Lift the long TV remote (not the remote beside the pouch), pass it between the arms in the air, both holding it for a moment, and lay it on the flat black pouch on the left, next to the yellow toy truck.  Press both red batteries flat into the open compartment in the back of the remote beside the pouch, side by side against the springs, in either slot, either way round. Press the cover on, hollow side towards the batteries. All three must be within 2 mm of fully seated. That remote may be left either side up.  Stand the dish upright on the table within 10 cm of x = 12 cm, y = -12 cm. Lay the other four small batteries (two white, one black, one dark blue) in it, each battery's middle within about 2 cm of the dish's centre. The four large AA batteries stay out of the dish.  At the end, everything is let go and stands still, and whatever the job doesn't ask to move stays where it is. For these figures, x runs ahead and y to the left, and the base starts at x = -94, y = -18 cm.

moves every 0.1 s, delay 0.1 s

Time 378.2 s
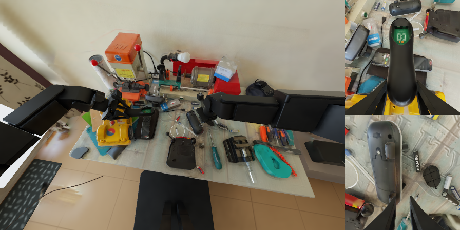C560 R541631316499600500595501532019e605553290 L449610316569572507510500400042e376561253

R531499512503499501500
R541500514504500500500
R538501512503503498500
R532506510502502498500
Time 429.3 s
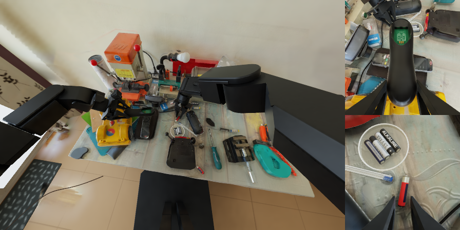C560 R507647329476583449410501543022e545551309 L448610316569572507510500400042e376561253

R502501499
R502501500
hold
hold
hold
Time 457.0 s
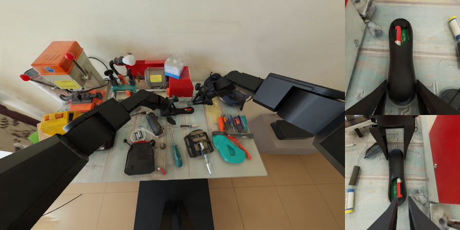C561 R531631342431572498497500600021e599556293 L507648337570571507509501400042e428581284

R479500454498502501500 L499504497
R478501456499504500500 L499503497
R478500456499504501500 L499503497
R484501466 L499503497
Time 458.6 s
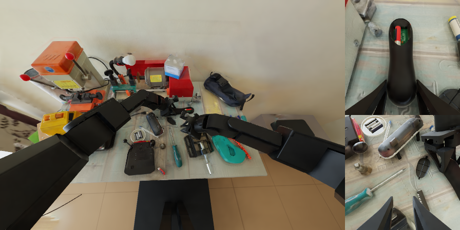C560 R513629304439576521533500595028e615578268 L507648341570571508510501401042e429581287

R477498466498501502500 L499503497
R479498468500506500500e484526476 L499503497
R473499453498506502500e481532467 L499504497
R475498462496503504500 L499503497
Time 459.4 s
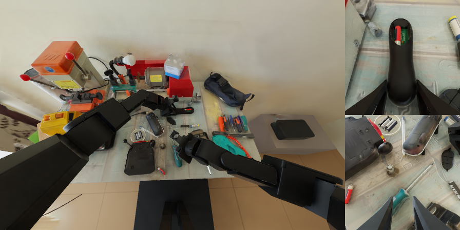C560 R505630283447578532548497587028e607592252 L507648341570571508510501401042e429581287

R479497467497503503500 L499504497
R483498470500507500500 L499504497
R474498455497506502500 L499504497
R476498462496502503500 L498504497
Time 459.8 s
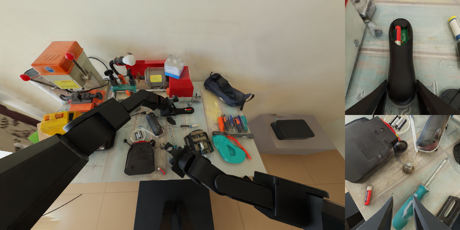C560 R500630272450579537556497583028e600598242 L507648341570571508510501401042e429581287

R482506473497503502500e482511472 L498503498
R487513479499505501500e484510471 L498504497
R484518470496504501500 L498504498
R488517475497503499500 L498504498
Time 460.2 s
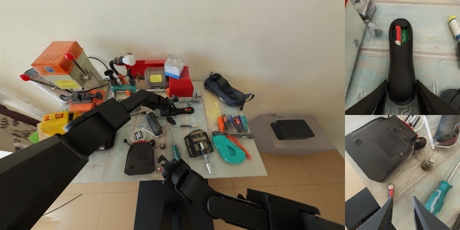C560 R494632262450578538560500580028e594603232 L507648341570571508510501401042e429581287

R492515487 L498504497
R493515491 L498504498
R495514494 L499503498
R495513493 L498503498
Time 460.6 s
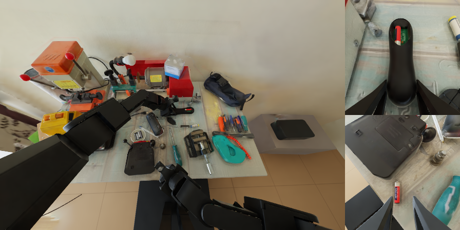C560 R493637259452579539562499579028e592604228 L507648341570571508510501401042e429581287

R495511494 L498503498
R495510493 L499503497
R495510493 L498504497
R495510493 L499503498
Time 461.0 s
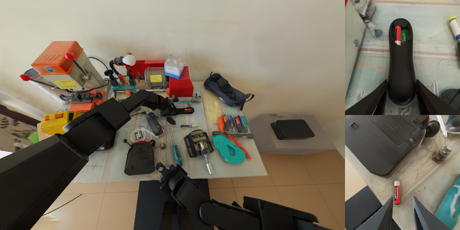C560 R493640259452579539562499579028e592604228 L507648341570571508510501401042e429581287

R495508493 L499503498
R495505493 L498504497
R495503493 L499503497
R494502493 L498504498
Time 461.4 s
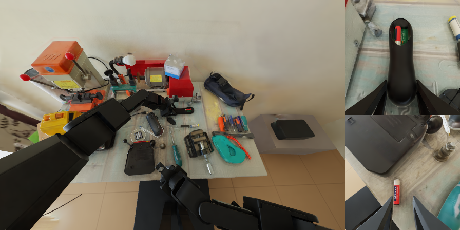C560 R493642259452579539562499579028e592604228 L507648341570571508510501401042e429581287

R495502493 L499503497
R495501495 L498504497
R497501498 L498504497
L499503498
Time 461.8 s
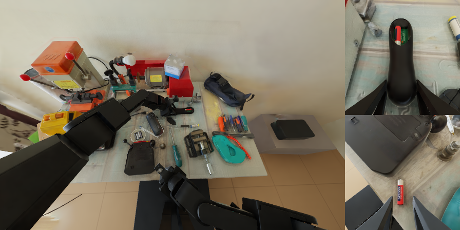C560 R492642258452579538562500579028e591604227 L507648341570571508510501401042e429581287

L499503498
L499503498
L498503498
L499503497
L498503497
L498504497
R500505498 L498504497
R500508496 L498503497
R500509496 L499504497
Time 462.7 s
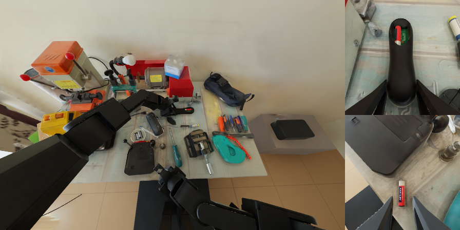C560 R492643257451579538562500579028e591604227 L507648341570571508510501401042e429581287

R500508498 L499504498
R499507501 L499504497
R500506501 L498503498
R500506502 L498503498
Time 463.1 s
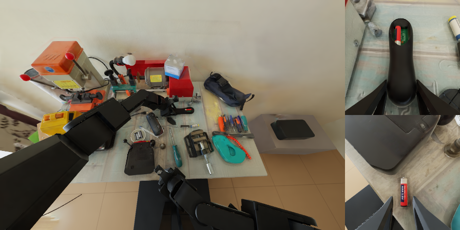C560 R492646256452579537562500579028e590604226 L507648341570571508510501400042e429580287

R500507502 L498503498
R501506502 L498504498
R501503502 L498503498
R501502502 L498503498
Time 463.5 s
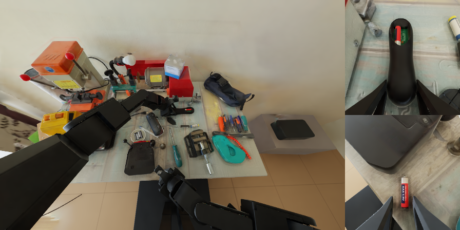C560 R491648256451579537562501579028e590605226 L507648341570571508510501400042e429580287

R501502502 L498503498
R501502502 L498504498
R501502502 L498504497
R501502502 L498504497
R501502502 L498503497
R501502501 L498504497
R501502501 L498504498
R501502501 L498504497
R501502501 L498504497
R501502500 L498504498
R501502500 L498503497
R501502501501501499495 L498503497
R501502501501501499495 L498504498
R500502500500500500490 L498504498
R501502499500499500490 L498504497
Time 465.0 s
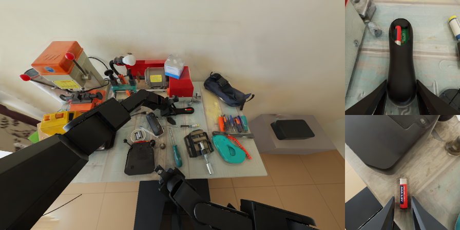C560 R491648257452579538563501578022e590605226 L507648341570571508510501400042e429580287

R501502499500500499490 L498503498
R501501499500500499492 L498504497
R501501499500500499494 L498504497
R501501499500500499495 L498504497
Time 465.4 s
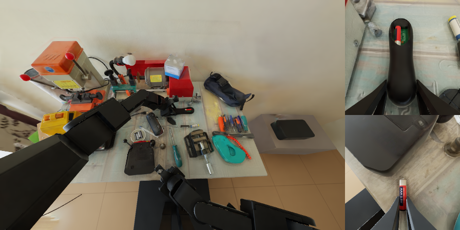C560 R491648257452578539563500578009e590605226 L507648341570571508510501400042e429580287

R501501499500500500495 L498503497
R501501498500499500495 L498504497
R502488499500499499505 L498504498
R502475499 L498504497
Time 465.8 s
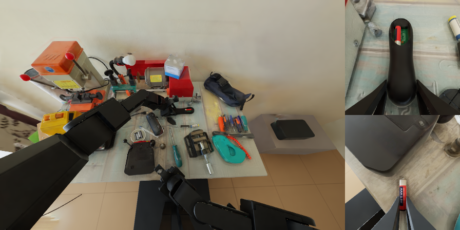C560 R491648257452579538563500578009e590605226 L507648341570571508510501400042e429580287

R499453502 L498504497
R497436504502500504500 L498503498
R502447518502497505500 L498504497
R509466531502494504500 L498504498
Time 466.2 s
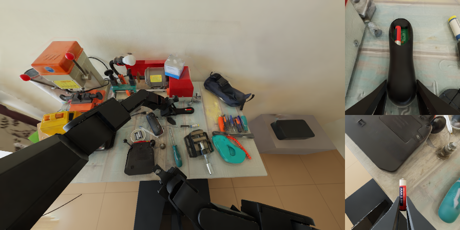C560 R492636255454582534561501579009e590604228 L507648341570571508510501400042e429580287

R518479541504494500500 L498504497
R524487540503494498500 L498503498
R521489536502493499500e524484530 L498504497
R521489540503493499500e523483530 L498504497
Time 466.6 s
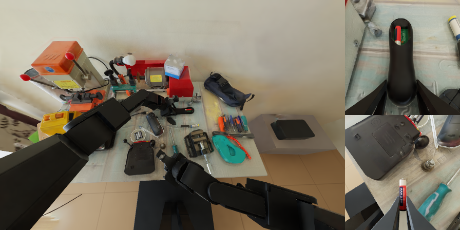C560 R496631267451582528551501586009e596601241 L507648341570571508510501400042e430580287

R522491540503494498500 L498504497
R523492541503494497500 L498504498
R522495540502494497500 L498504497
R524496540503494496500 L498504497
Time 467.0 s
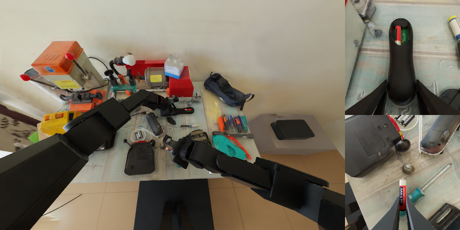C560 R502629280449584521541501591009e603594253 L507648341570571508510501400042e430580287

R524497540502493496500 L498504497
R523497539502493497500 L498504497
R524497541503495496500 L498504498
R525498539502494496500 L498504498
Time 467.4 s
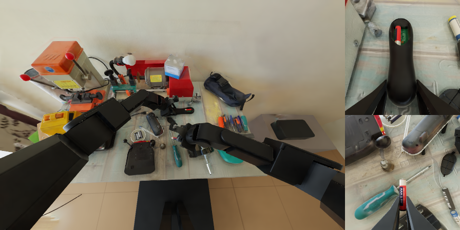C560 R509629293450585515529500596009e608585264 L507648341570571508510501400042e430580287

R523497539502494496500 L498504497
R525497542502495495500 L498503498
R523497539501494496500 L498504497
R524498540502494496500 L498504498
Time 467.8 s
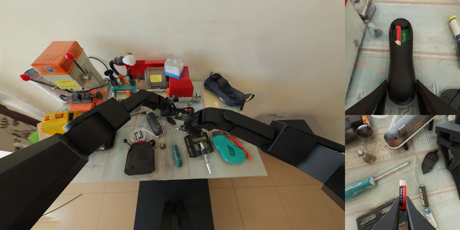C560 R515629306452587509518500598009e610577274 L507648341570571508510501400042e430580287

R525499539501494496500 L498504497
R525500537500494496500e501482518 L498504497
R525500538501495495500e498483518 L498504497
R521498538501495496500 L498504498
